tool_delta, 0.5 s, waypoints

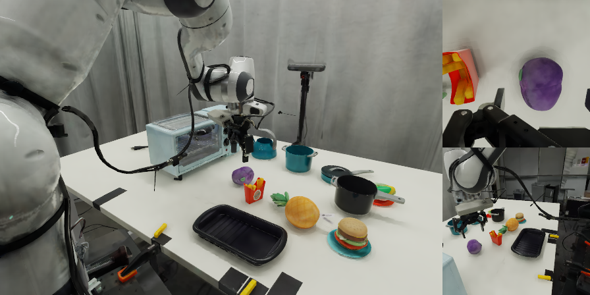R 58 379 854, -2 100 1, -40 -1 92, 88. Camera 494, -1 37 93, 100 2 0

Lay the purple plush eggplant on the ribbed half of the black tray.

R482508514501499504500
